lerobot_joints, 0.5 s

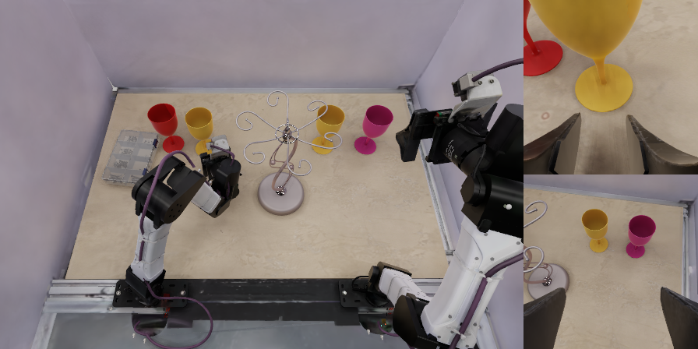R joints -18 61 106 -70 -25 -11, 226 -308 446, 91 15 -38, 16 -99 0, 88. L joints -36 122 45 58 -57 -11, 427 168 45, 91 38 -17, 37 -93 -6, 40. Camera -165 5 968, 49 0 -87, 0 -100 0
{"right_j1.pos": -18.2, "right_j2.pos": 60.7, "right_j3.pos": 105.8, "right_j4.pos": -69.8, "right_j5.pos": -24.9, "right_j6.pos": -10.6, "right_grip.pos": 99, "left_j1.pos": -35.6, "left_j2.pos": 121.5, "left_j3.pos": 44.6, "left_j4.pos": 58.4, "left_j5.pos": -56.8, "left_j6.pos": -11.4, "left_grip.pos": 45}

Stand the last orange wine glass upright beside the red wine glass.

{"right_j1.pos": -18.2, "right_j2.pos": 60.7, "right_j3.pos": 105.8, "right_j4.pos": -69.8, "right_j5.pos": -24.9, "right_j6.pos": -10.7, "right_grip.pos": 100, "left_j1.pos": -39.2, "left_j2.pos": 105.5, "left_j3.pos": 44.7, "left_j4.pos": 31.1, "left_j5.pos": -59.6, "left_j6.pos": -23.9, "left_grip.pos": 45}
